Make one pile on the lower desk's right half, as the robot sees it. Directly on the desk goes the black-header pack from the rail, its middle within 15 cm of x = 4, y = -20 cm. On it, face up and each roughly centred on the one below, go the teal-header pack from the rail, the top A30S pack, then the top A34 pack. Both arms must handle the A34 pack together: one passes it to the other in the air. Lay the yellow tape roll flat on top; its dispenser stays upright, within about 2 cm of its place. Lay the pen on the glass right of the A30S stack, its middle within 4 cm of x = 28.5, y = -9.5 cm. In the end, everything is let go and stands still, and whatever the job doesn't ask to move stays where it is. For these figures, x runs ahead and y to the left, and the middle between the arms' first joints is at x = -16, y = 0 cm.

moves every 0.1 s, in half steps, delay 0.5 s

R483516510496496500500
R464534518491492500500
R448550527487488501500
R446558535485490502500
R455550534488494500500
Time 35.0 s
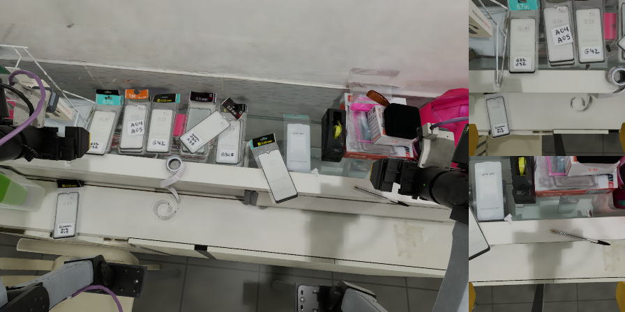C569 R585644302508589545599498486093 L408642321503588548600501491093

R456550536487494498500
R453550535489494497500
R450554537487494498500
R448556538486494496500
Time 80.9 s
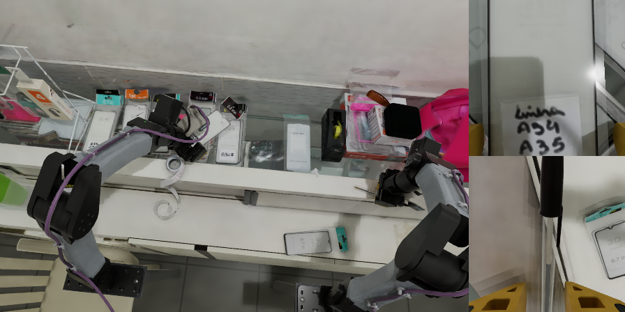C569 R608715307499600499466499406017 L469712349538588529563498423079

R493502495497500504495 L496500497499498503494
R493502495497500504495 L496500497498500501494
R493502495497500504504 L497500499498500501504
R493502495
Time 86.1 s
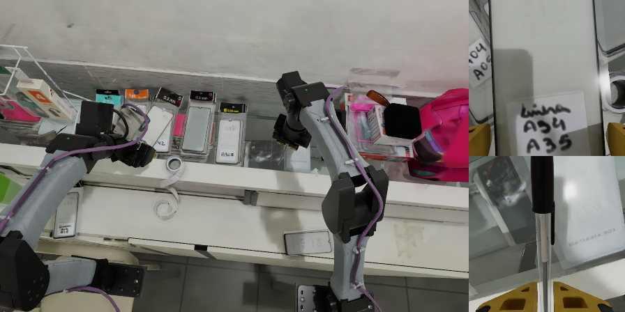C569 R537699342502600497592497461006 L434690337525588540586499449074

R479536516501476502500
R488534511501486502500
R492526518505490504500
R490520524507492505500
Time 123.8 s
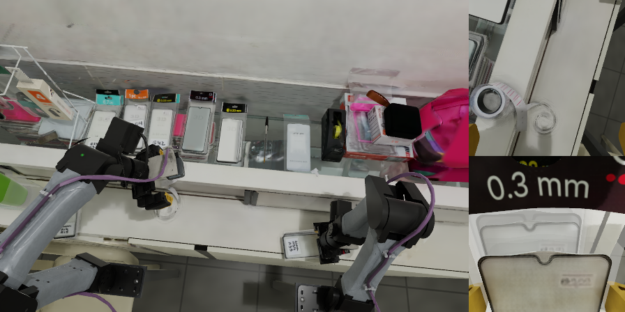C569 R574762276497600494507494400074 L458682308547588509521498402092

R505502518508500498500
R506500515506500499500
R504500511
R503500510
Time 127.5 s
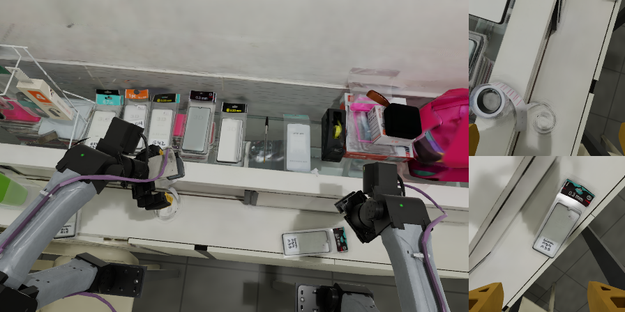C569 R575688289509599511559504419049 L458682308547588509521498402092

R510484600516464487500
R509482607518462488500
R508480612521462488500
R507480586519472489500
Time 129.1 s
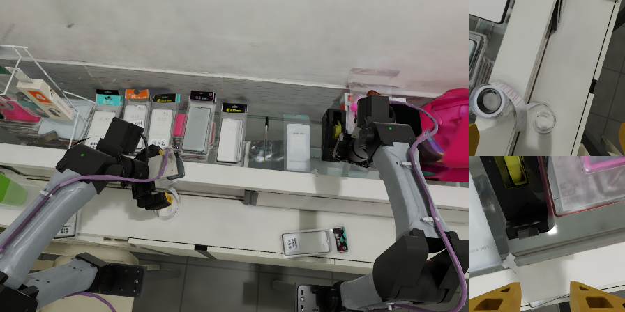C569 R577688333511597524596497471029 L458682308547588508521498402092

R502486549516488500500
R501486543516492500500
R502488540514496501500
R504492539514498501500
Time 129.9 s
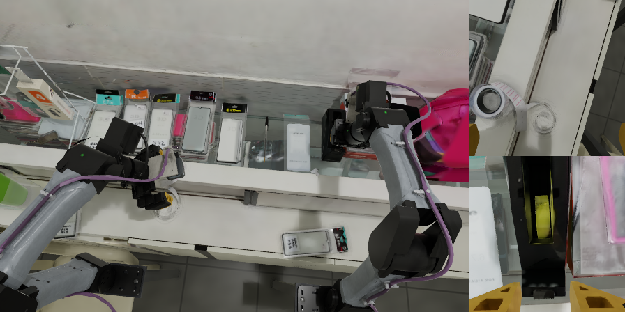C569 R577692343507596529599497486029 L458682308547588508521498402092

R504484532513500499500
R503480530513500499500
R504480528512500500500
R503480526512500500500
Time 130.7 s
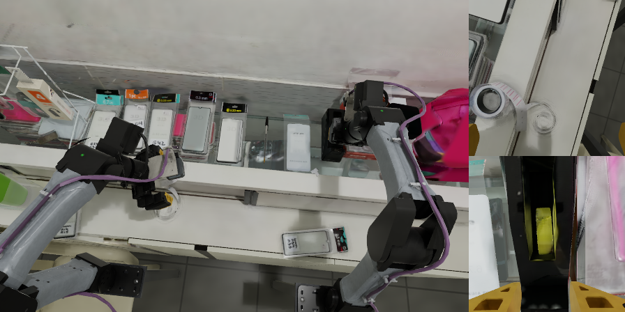C569 R577695346506596529599498486029 L458682308547588508521498402092

R500494504
hold
hold
hold
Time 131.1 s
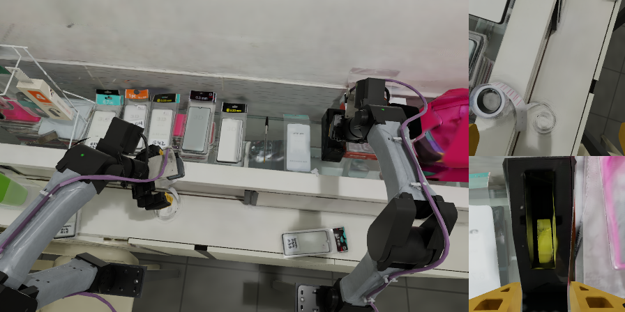C569 R577693349507594533599498486029 L458682308547588508521498402092

hold
hold
hold
hold
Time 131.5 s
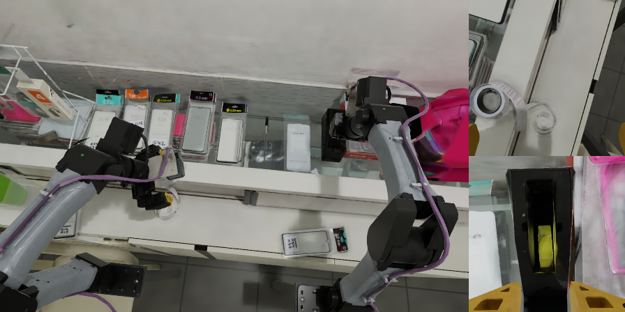C569 R577692350506594534599498486029 L458682308547588508521498402092

hold
R502518503500496500500
R502530508500494500500
R502532508500494500500
R500536504
R499534503498494501500
R498536501
R498532497
R497532495
R497532495
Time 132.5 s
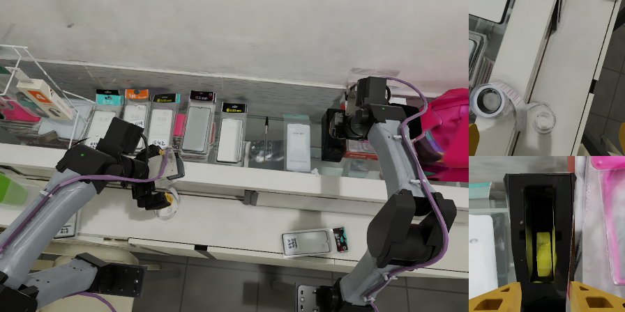C569 R578694351506593535599498488029 L458682308547588508521498402092

R499534494
R499536494
R498534492
R498528492
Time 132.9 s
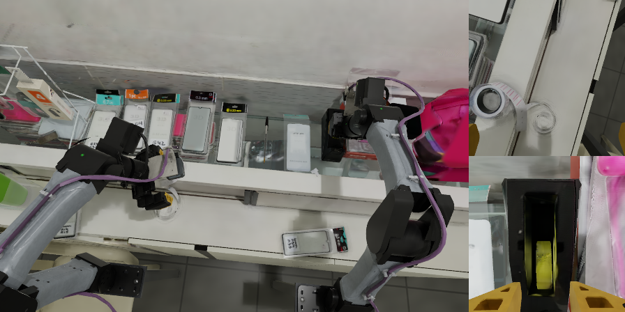C569 R578697353505593536599499490029 L458682308547588508521498402092

R497524490
R499520489
R498520488
R498520488
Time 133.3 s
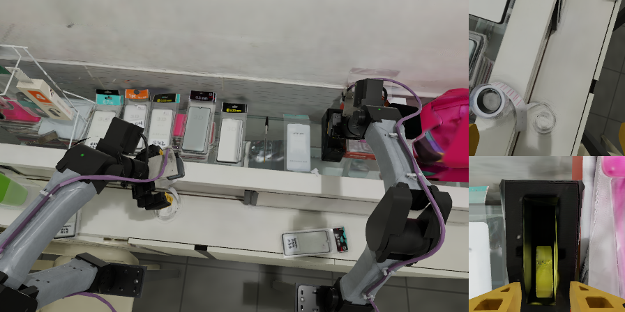C569 R578699354505593536599499490029 L458682308547588508521498402092

R499518489
R499510494
R499510494
R499508494497500499494
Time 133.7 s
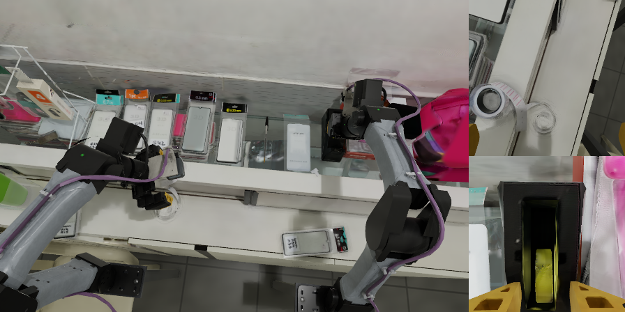C569 R578700354505593536599499490029 L458682308547588508521498402092

R499506494497500499494
R496506493497500499488
R496506493497500499488
R494506494498498501490
R494506494497500499492
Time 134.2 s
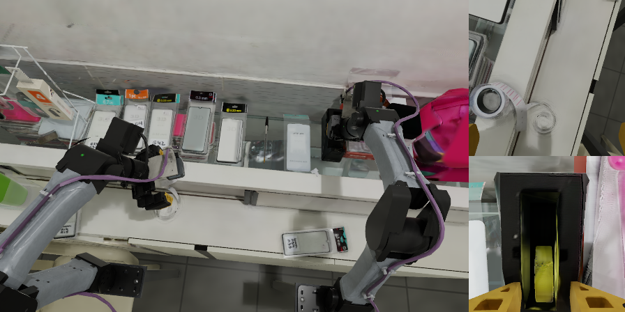C569 R578701353505594535599499490028 L458682308547588508521498402092

R496506493497500499493
R499506494497500499494
R497506495497500499495
R499506494496500497504
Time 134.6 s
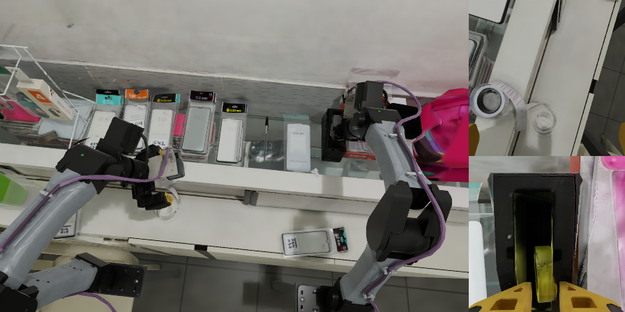C569 R579701353504593535599500490012 L458682308547588508521498402092

R499506494
R499506494
R499506494
R497506495
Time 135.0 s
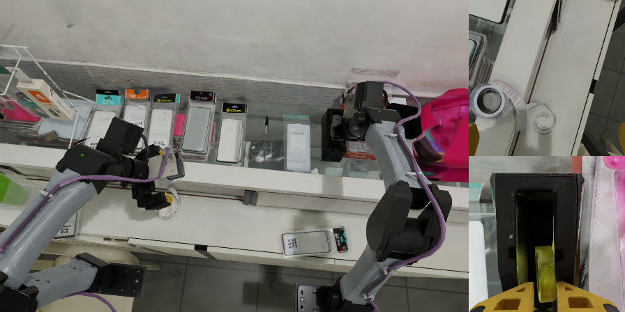C569 R579701353504593535599500490011 L458682308547588508521498402092

R497506495
R497504495
R497502495
R497498495
R497488495
R496478493
R497460495
R497444495
R498422497
R498412492
R497406490
R497404486
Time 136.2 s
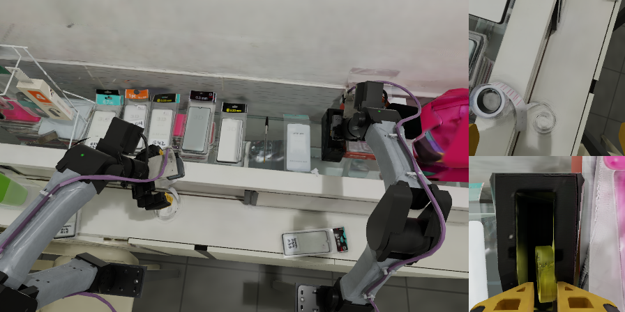C569 R579700353504594535599500490011 L458682308547588508521498402092

R491428455493498492500
R486456421489496488500
R486472421488496486500
R486462414492496482500
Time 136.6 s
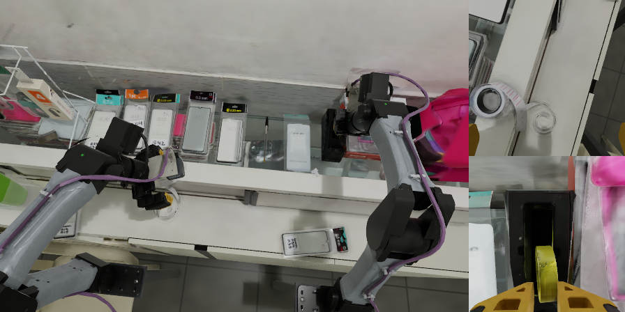C569 R579692354504593535599500490011 L458682308547588508521498402092

R490452416499496478500
R491454402498496476500
R492452404499494473500
R494454407501494472500
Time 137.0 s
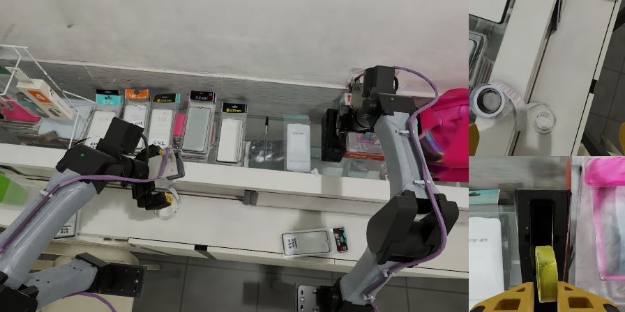C569 R578687350504595532600499491011 L458682308547588508521498402092

R494460403498496471500
R498464428498498476500
R502464426498498476500
R502468417497500474500
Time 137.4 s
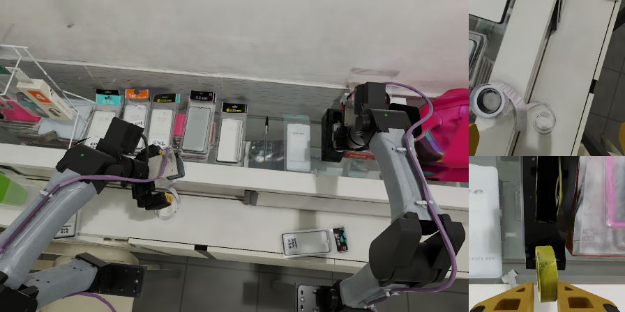C569 R574687335511596527599490495011 L458682308547588508521498402092

R500470397496498472500
R502466421499500478500
R506466421499502478500
R507470414498504476500
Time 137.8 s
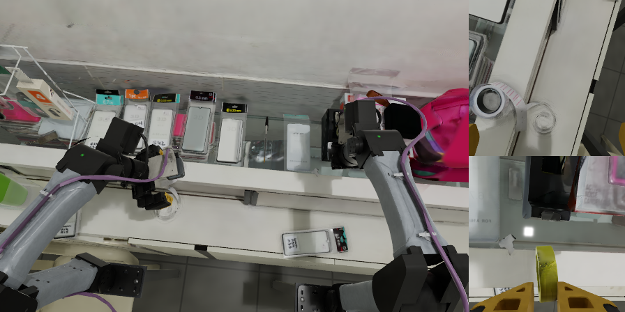C569 R572685325518595526598482499011 L458682308547588508521498402092

R501474396496502472500
R506470416498504476500
R510474416500506475500
R512482411498506471500
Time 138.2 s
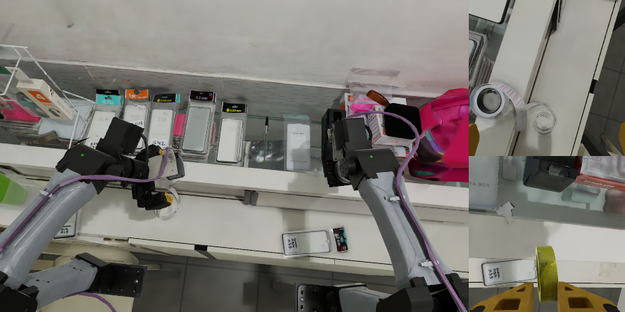C569 R570684314525594525596473504011 L458682308547588508521498402092

R508486392496504468500
R512480415497506474500
R521492422500506470500
R522508421499506466500
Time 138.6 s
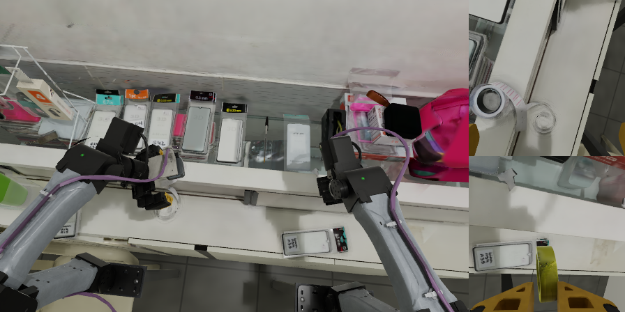C569 R567684303532592524593465508011 L458682308547588508521498402092

R517522408497500463500
R522504433501504469500
R526512453506506469500
R527526467507506468500
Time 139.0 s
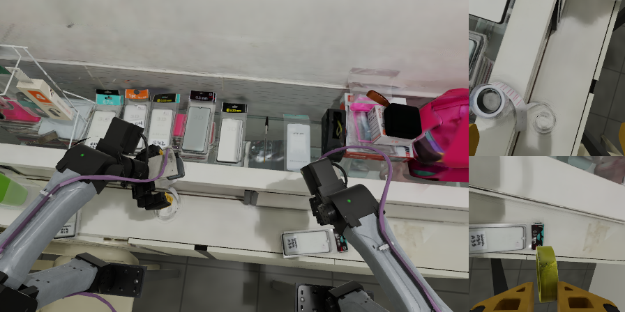C569 R564685292540589523590457511011 L458682308547588508521498402092

R525550463505500463500
R519532480508502473500
R513532499514502476500
R511540512517500477500
